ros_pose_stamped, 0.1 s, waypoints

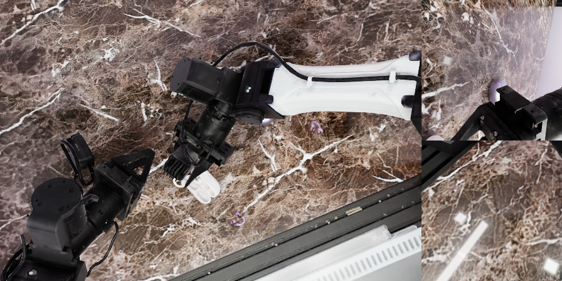R 206 112 61, -47 73 -50, 85 53 -2, 26. L 247 156 120, 45 -74 -50, 25 -43 87, 23. Camera 124 88 753, 17 -7 -98, -38 -93 0
right_pose: {position: {x: 0.2059, y: 0.1124, z: 0.0608}, orientation: {x: -0.422, y: -0.756, z: -0.235, w: 0.443}}
right_gripper: {position: 0.0258}
left_pose: {position: {x: 0.2471, y: 0.1558, z: 0.1205}, orientation: {x: 0.833, y: 0.232, z: 0.137, w: 0.483}}
left_gripper: {position: 0.0229}

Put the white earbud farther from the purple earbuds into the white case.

right_pose: {position: {x: 0.2276, y: 0.0995, z: 0.1087}, orientation: {x: -0.361, y: -0.726, z: -0.303, w: 0.501}}
right_gripper: {position: 0.0217}
left_pose: {position: {x: 0.2332, y: 0.1450, z: 0.1334}, orientation: {x: 0.815, y: 0.210, z: 0.174, w: 0.511}}
left_gripper: {position: 0.0235}
